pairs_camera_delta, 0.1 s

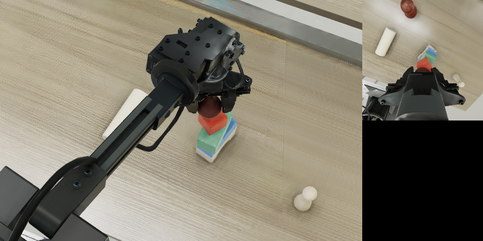R 36 -25 738, 2 37 93, 100 -5 0, 31. Camera 827, 0 -38 -93

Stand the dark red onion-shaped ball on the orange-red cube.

position x=+7 y=+2 z=+7 rotation rx=-0.3 ry=-0.2 rz=+0.9 grip=-31
